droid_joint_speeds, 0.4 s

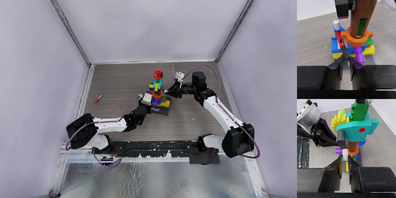R joints 16 71 54 -11 -56 -24, 282 -84 238, 24 93 -26, 97 -25 0, 14. L joints -61 80 31 33 -38 -9, 268 27 142, 90 -36 -22, -37 -93 -1, 18. Camera -164 11 956, 49 2 -87, -1 -100 -3

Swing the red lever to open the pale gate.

[0.00, 0.00, 0.00, 0.00, 0.00, 0.00, 1.00, -0.06, 0.08, 0.08, -0.03, -0.12, -0.03, 0.81]
